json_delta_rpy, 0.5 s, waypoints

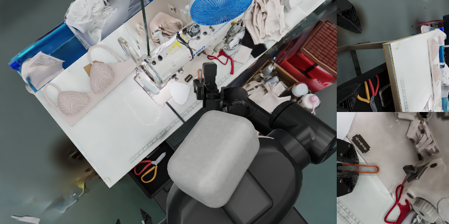R 329 -260 12, 48 -32 -81, -56 -83 -1, 18. L 72 319 27, 84 -21 -50, -25 -97 0, 91. Camera 156 56 1075, 14 -11 -99, -61 -79 0

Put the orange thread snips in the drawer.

{"right": {"position": {"x": -2.6, "y": 1.7, "z": 12.9}, "grip": 0.04}, "left": {"position": {"x": 0.1, "y": 0.0, "z": 0.0}}}
